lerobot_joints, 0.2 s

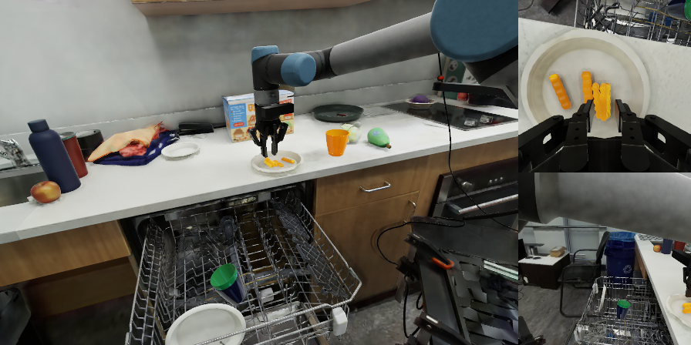R joints -208 -47 59 -103 -90 -168, 746 -249 56, 1 0 -100, 65 76 0, 26. Camera 444 457 366, 39 -80 -45, -91 -41 -7
{"j1.pos": -208.3, "j2.pos": -46.5, "j3.pos": 59.1, "j4.pos": -102.8, "j5.pos": -89.9, "j6.pos": -167.7, "grip.pos": 30}

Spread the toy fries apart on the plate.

{"j1.pos": -208.3, "j2.pos": -46.1, "j3.pos": 59.9, "j4.pos": -103.9, "j5.pos": -90.0, "j6.pos": -167.7, "grip.pos": 30}
